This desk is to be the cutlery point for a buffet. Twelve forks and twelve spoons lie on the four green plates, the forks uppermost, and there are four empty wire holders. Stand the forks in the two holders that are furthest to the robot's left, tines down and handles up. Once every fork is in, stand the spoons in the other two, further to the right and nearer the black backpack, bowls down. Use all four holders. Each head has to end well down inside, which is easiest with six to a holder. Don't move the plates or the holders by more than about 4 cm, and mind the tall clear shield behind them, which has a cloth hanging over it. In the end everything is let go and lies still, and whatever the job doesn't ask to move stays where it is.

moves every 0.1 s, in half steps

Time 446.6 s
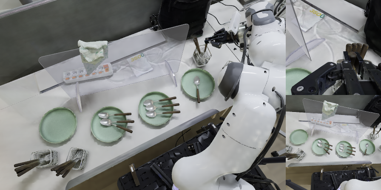C568 R587707414426561528539504592015e582618300

R505504508508500495490
R504504506508500495490
R504504506506500496490
R500504504506500496490
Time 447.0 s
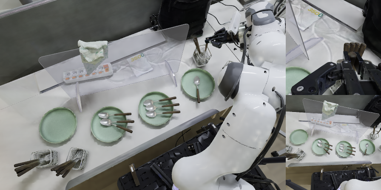C568 R587707415427562529539502592015e582618300

hold
hold
R498502496
R498500494
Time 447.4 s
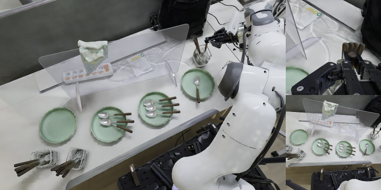C568 R587708416428562530539500592015e582618300

R498498496
R500496496
R500494496
R500494496
R500494496
R500494496
R500496498
